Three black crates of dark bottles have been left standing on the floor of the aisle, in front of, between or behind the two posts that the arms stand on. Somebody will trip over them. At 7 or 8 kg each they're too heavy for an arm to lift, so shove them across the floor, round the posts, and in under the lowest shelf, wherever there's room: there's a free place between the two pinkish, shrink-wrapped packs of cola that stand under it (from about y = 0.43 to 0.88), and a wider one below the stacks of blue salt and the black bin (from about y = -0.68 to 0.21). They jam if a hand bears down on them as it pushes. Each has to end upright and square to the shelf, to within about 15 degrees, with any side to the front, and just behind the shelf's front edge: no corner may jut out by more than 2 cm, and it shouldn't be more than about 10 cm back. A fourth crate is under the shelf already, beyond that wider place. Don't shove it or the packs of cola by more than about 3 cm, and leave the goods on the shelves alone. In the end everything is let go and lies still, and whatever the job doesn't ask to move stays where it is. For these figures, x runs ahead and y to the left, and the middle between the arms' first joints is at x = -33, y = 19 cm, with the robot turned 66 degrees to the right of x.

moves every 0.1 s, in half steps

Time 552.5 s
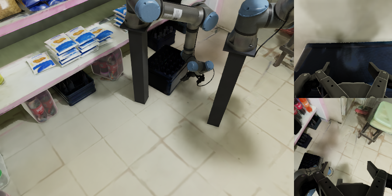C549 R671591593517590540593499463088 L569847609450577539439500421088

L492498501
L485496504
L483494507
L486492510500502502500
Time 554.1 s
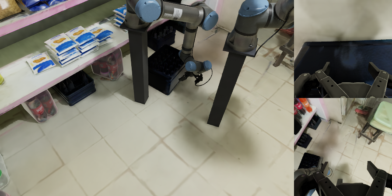C549 R671591593517590540593499463088 L565846610450577539438500421088

L484494510
L486492510500502500500
L486492510
L480490513
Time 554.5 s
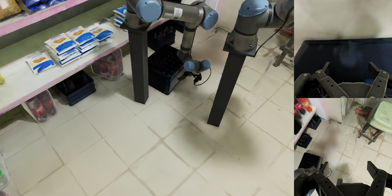C549 R671591593517590540593499463088 L563845610450577540438500422088

L478492513500502500500
L500500500
L500500500
L522508487
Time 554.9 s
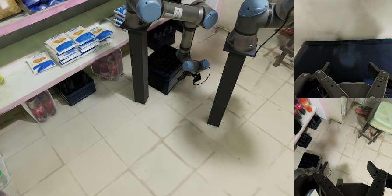C549 R671591593517590540593499463088 L563845610451578540437500422088

L517504495
L507502497
hold
hold
L491498503507500509500
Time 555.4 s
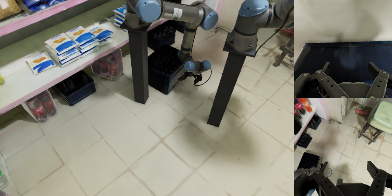C549 R671591593517590540593499463088 L564846609450577540437500422088

L485494506513500518500
L483494507514500516500
L483494507505502507500
L483494505
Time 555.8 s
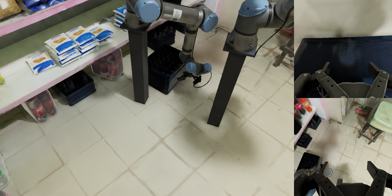C549 R671591593517590540593499463088 L561845610445571545437500422088

L483494507
L487492508
L480492511502502500500
L500500500500500500500
